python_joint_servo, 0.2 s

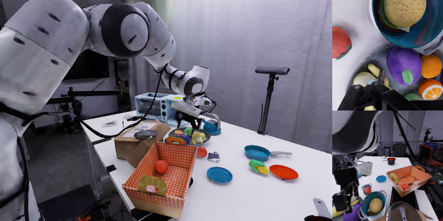R joints -1 38 16 -90 7 127 -13, 671 203 102, -6 26 -96, -35 90 27, 80. Camera 117 -400 446, 56 78 -27, 80 -59 -4
arm.servo_j([-0.014, 0.663, 0.279, -1.564, 0.122, 2.211, -0.224])
arm.gripper.move(0.080)

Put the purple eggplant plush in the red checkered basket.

arm.servo_j([0.030, 0.724, 0.258, -1.520, 0.079, 2.217, -0.171])
